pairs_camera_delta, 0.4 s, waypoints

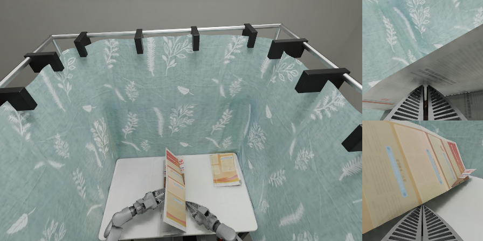R 38 540 1208, -65 -20 73, 69 -55 46, 0. L -67 439 1178, 83 -31 47, 45 87 -22, 5. Camera 1291, -2 -70 -71

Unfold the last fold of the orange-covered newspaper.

R: position x=+5 y=+8 z=+15 rotation rx=-2.9 ry=+0.6 rz=-0.4 | L: position x=+15 y=+12 z=+8 rotation rx=+2.5 ry=-1.7 rz=+1.5 grip=-4
